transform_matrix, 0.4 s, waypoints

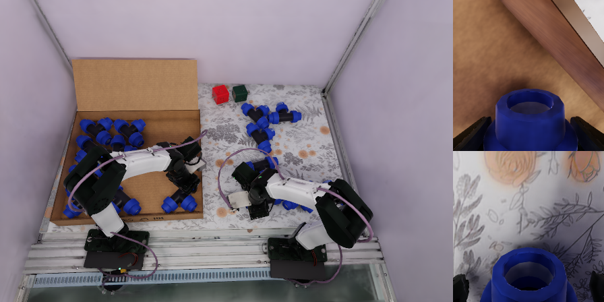R 161 -151 25, 12 -1 -99, 95 29 11, 87. L 207 89 33, -1 -23 -97, -60 -78 19, 56. Camera -182 3 989, 50 -5 -87, 3 -100 7
right matrix: -0.291 0.950 0.117 0.161 0.956 0.294 -0.013 -0.151 -0.047 0.108 -0.993 0.025; gripper: 0.087
left matrix: 0.798 -0.603 -0.014 0.207 -0.590 -0.776 -0.225 0.089 0.125 0.188 -0.974 0.033; gripper: 0.056

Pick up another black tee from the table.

right matrix: -0.292 0.949 0.114 0.160 0.955 0.296 -0.013 -0.151 -0.046 0.105 -0.993 0.024; gripper: 0.040
left matrix: 0.796 -0.605 -0.016 0.206 -0.592 -0.774 -0.225 0.089 0.124 0.188 -0.974 0.032; gripper: 0.071
